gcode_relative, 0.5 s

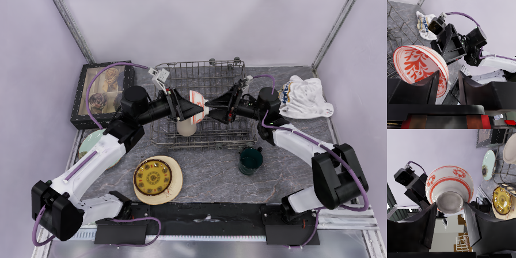R 295 -17 282, 33 94 -1, -2 -1 -100, 51. L 267 27 327, 47 -88 -10, -59 -39 70, 35. Camera -171 9 950, 50 4 -87, 1 -100 -4

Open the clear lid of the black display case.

T1 G91 G1 X6.1 Y-4.9 Z-2.5 A-5.4 B-1.3 C1.5 S9.4
T2 G91 G1 X-12.1 Y79.2 Z0.4 A6.8 B-2.8 C3.7 S43.9
